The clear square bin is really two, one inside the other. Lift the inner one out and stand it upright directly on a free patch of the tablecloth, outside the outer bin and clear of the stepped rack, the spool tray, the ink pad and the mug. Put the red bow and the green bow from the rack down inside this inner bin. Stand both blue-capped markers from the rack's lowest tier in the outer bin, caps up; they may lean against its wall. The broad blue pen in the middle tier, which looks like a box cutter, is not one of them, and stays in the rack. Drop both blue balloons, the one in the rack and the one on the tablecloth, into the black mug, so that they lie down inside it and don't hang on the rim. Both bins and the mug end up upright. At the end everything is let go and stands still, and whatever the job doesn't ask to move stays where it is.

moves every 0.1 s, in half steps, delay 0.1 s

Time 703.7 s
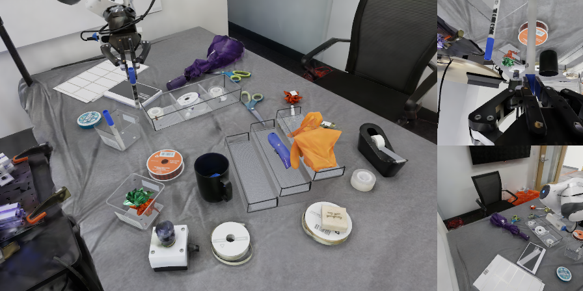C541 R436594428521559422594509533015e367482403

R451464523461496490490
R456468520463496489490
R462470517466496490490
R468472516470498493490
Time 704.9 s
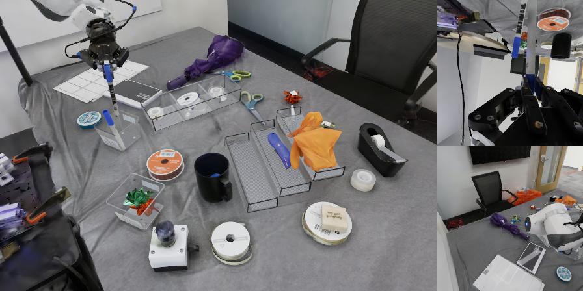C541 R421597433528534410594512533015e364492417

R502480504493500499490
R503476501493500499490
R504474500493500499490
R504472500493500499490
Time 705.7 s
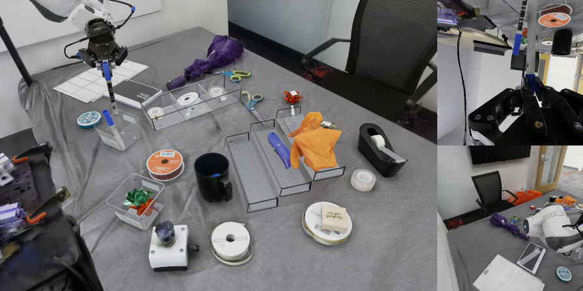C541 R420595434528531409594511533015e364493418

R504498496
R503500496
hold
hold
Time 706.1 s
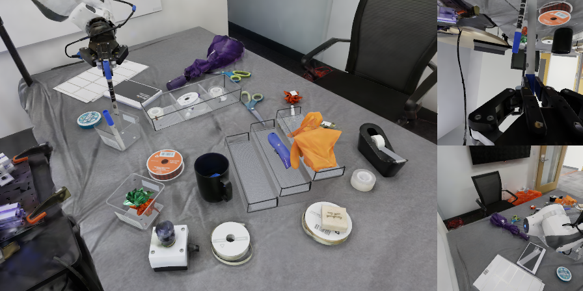C541 R421594433528531409594511533015e365493418

hold
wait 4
R509520495
R521540492
R532566488
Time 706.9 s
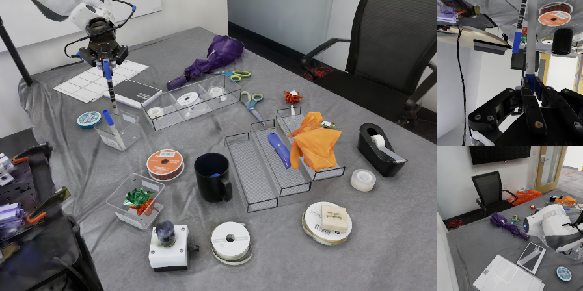C541 R421595433528531409594512533015e366494418

R540588486
R540594486
R535588494
R526576503
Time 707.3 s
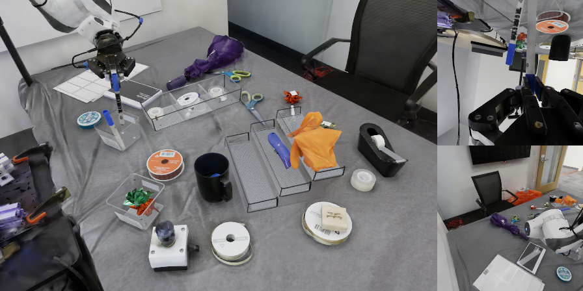C541 R426606430528531409593514534015e368498421

R520560508
R518548513
R520540512e497532526
R519530511504502496490e493526522
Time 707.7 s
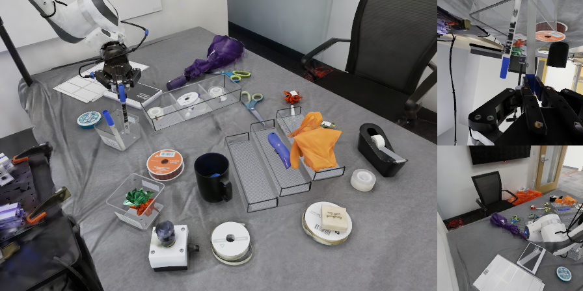C541 R428612431528530409593514534015e370502424

R518528509
R513526512
R508526512
R508524512
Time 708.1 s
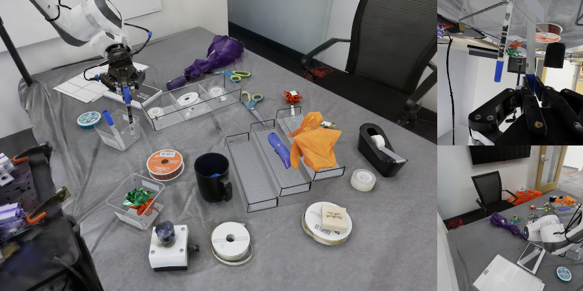C541 R431613431529530409593513534015e370504425

R510524511
R512522510
R513522509
R511522508
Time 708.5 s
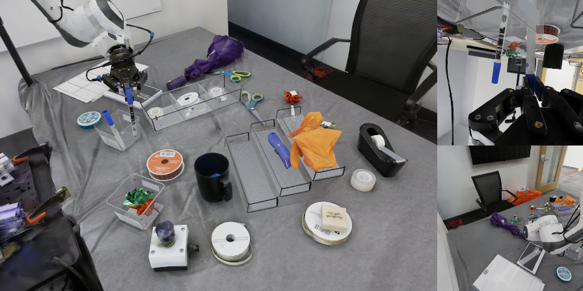C541 R432614432529530409593513534015e371505426

R506520508
R504520507
R503518505
R503518505
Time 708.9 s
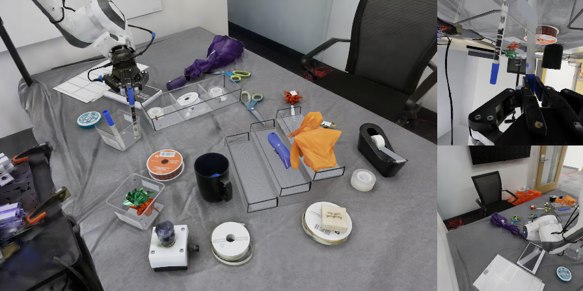C541 R432615432529530409593513534015e371506426

R503516505
R500514504
R499510503
R499506503
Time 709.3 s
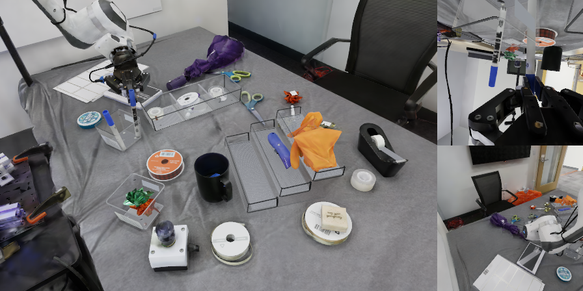C541 R433617432528531409594512533015e371507427

hold
hold
hold
hold
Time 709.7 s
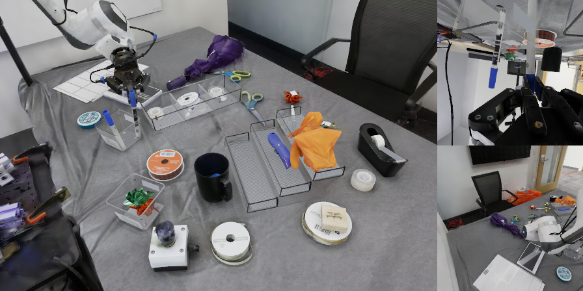C541 R433617433528531409594512533015e371508427

hold
R499498498500500500521
R499498498500500500521
R499498498500500500521
R499498498500500500512
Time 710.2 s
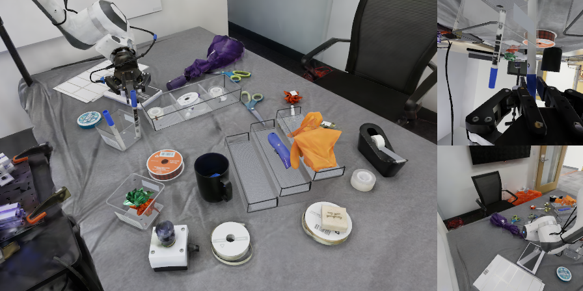C541 R433617433528531409594512533032e371508427

hold
hold
hold
hold
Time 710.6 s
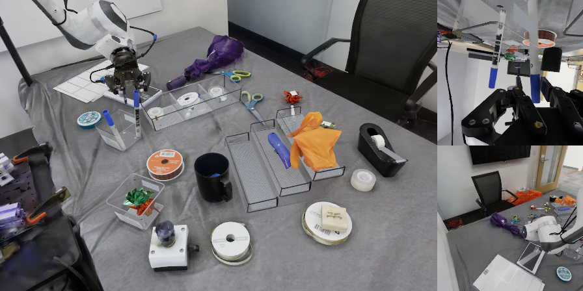C541 R433617433528531409594512533035e370508427

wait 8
R493490517
R489482535
R479462565500500500540
R470444587498502501540
R470422591498502501540
R473408588498502501540
